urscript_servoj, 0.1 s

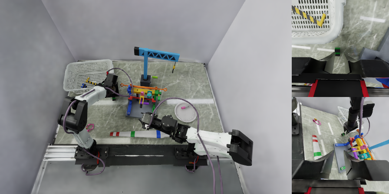R joints 65 59 24 25 3 -26, 168 5 183, 45 87 -18, 83 -34 44, 36. L joints -19 100 64 -22 -14 -22, 390 205 64, 56 7 -82, 14 -99 1, 33. Camera -150 -2 952, 50 -2 -86, 0 -100 2
servoj([1.1380, 1.0278, 0.4153, 0.4386, 0.0515, -0.4467]) # right
rq_move(149) # right
servoj([-0.3252, 1.7493, 1.1250, -0.3886, -0.2512, -0.3907]) # left
rq_move(158) # left

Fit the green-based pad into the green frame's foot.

rq_move(146) # right
servoj([-0.3093, 1.7779, 1.0777, -0.3245, -0.2480, -0.3724]) # left
